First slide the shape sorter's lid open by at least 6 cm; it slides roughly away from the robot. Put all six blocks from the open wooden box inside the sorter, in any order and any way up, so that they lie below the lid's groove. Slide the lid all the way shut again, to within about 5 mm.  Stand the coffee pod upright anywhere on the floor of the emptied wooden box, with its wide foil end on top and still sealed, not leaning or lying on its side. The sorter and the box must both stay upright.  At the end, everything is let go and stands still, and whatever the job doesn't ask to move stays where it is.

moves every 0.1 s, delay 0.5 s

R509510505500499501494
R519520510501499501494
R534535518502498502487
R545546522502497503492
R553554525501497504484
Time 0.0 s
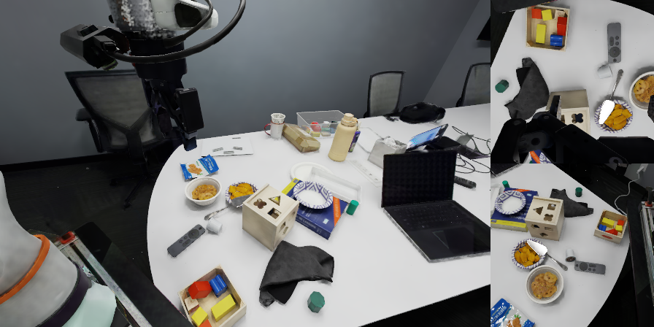C537 R469548332503600500432502573087e382479248

R557557527500496504490
R559558529500496504483
R561557531500496504490
R561555533501496504483
R562555535502496504491
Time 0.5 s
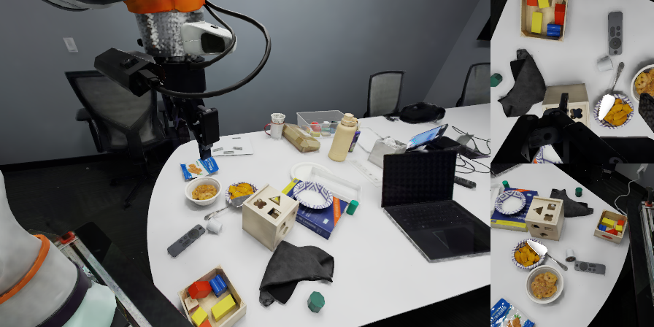C537 R477557337502600503431499572072e389473254

R562556535502496504484
R563557535502496504491
R563558535501496503483
R562560534501496503490
R552560530501497502488
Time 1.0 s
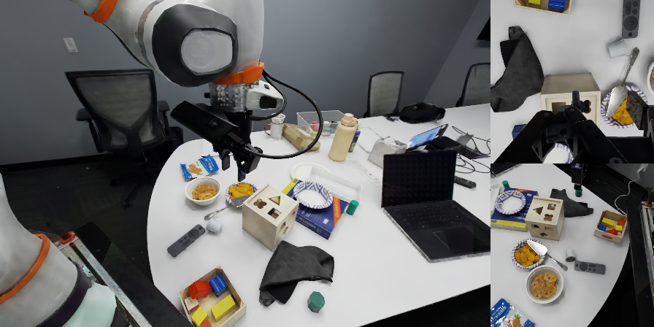C537 R495578345498600505428495570048e412462275

R543559526501497501500
R530556520
R520552516
R513539513
R510528510
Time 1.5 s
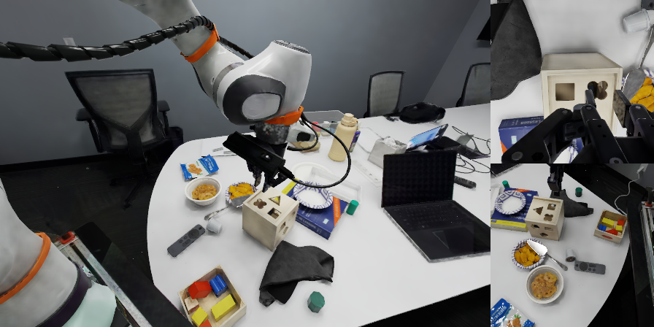C537 R514599356492599507426489567025e436465300

R509514507
R509504506
R508498505
R507496505
R506496505
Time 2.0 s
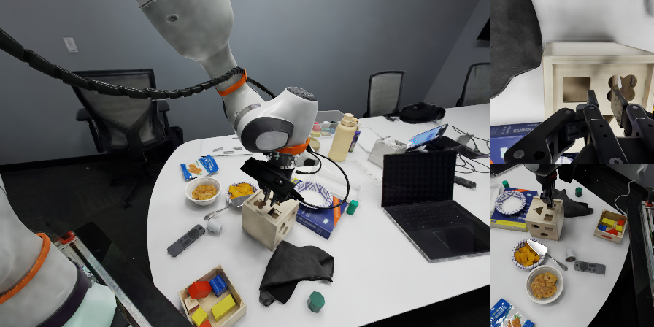C537 R521619361490599506425489565021e449474316

R505497504
R504497503
R503498502
hold
hold
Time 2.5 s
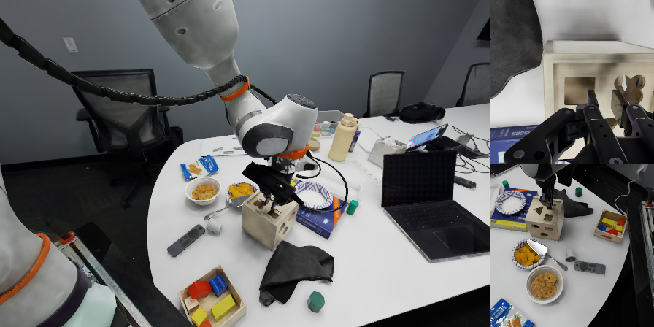C537 R522622362491599506425489565021e452477319

hold
hold
hold
hold
R501507497
